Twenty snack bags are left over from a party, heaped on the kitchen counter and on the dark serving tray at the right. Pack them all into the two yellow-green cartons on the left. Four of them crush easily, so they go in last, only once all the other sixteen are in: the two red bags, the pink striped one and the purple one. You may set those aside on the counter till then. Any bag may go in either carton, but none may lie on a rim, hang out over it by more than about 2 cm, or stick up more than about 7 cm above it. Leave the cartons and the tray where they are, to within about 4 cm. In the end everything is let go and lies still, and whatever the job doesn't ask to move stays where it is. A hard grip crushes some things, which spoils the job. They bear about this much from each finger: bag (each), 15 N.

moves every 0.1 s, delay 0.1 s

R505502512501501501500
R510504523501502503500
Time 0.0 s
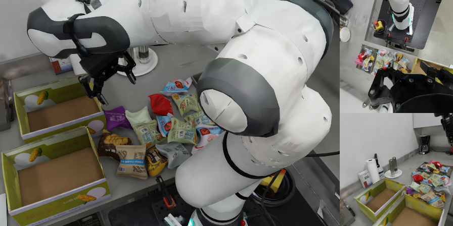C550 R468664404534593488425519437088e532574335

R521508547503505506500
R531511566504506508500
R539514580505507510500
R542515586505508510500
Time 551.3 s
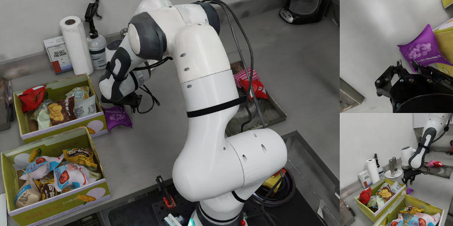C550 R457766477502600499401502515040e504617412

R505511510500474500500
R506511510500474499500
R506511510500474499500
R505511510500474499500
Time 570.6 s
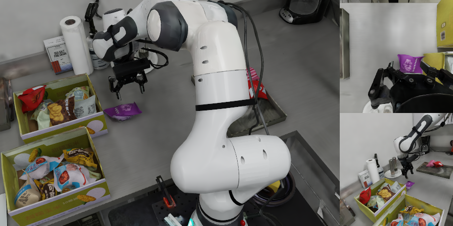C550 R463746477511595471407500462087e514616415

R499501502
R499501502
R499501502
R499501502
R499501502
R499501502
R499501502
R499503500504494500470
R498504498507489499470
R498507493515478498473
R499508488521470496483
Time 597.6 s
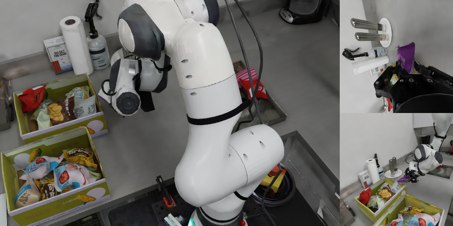C550 R451743478480568570518573434047e501601399

R508469498e517480486
R506481499e513488493
R505486500
R503487502
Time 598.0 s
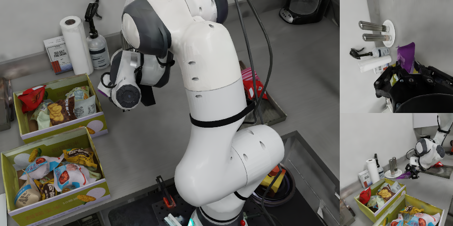C550 R453737478480568570518573434047e504596395

R502486503
R501486502
R501488501
R501493500
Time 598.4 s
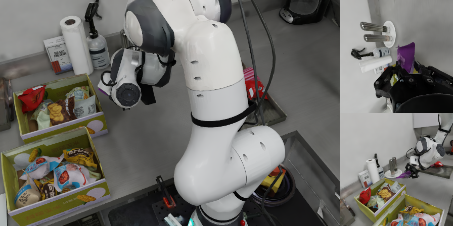C550 R453734478480568571518573434047e506595395

R501497500
hold
R500502501
R499502501
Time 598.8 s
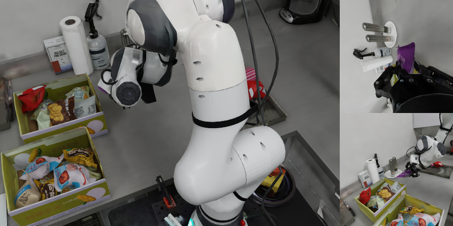C550 R454733478480568571518574435047e507594394

R499502502
R499502502
R499502501
R499502501
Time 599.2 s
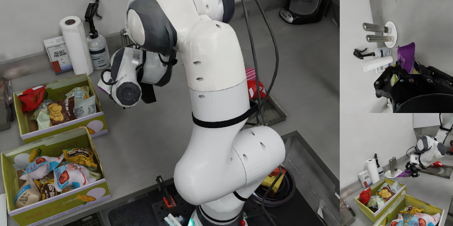C550 R454732478481567571517574435047e507594394

R499502500
R499503500
R499503500
R499503500
R499502500
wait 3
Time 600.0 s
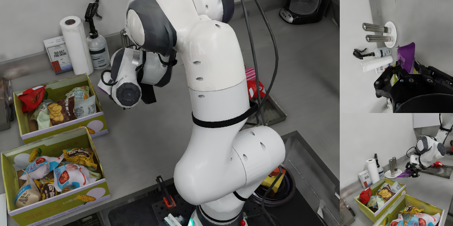C550 R454733478481568571518574435047e506594394

hold
R493495491500506501500
R487491480500513500500
R477483463500521500500
R480481461501518499500
R479472452502522499500
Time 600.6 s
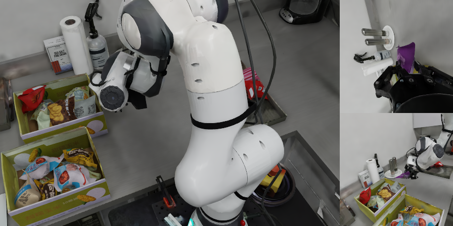C550 R449733473491569572506573432047e503593391

R489473462502518499500
R486468454501524499500
R491473463501519499500
R482468450501526499500
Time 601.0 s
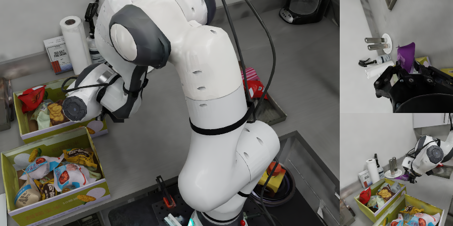C550 R442728460509568572491573432047e498590383

R474464438501534500500
R464458427501540500500
R454456422501542500500
R450458423501544500500
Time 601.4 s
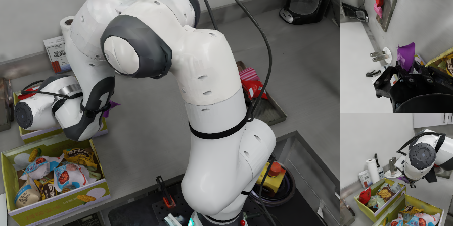C550 R435718440536568564468573440047e492590375

R449474427502544501500
R448490431502543501500
R454523447502530501500
R461549462502518501500
